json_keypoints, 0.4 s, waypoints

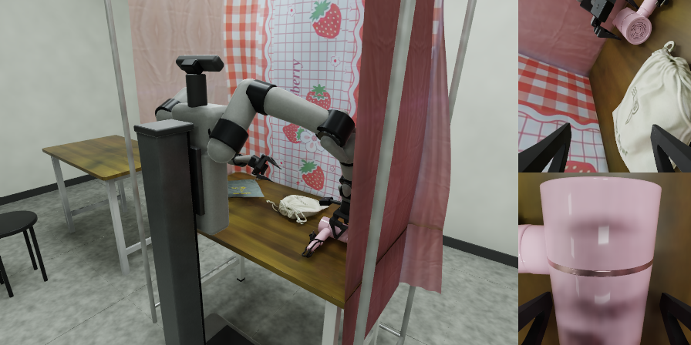R 361 -339 37, 3 15 -99, 100 0 4, 90. L 413 17 167, 8 -94 -32, -48 24 -84, 63. Camera -639 -755 651, 73 60 -34, 64 -77 0
{"right": {"points": [357.0, -357.7, 155.4, 306.5, -339.4, 34.9, 416.0, -339.5, 38.8]}, "left": {"points": [403.0, 130.4, 204.6, 392.7, 27.1, 131.4, 433.0, 7.0, 201.6]}}

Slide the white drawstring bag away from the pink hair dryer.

{"right": {"points": [356.0, -363.2, 181.8, 304.2, -344.9, 61.8, 413.8, -345.7, 64.5]}, "left": {"points": [406.1, 152.9, 195.6, 396.7, 49.8, 122.2, 444.7, 32.3, 187.3]}}
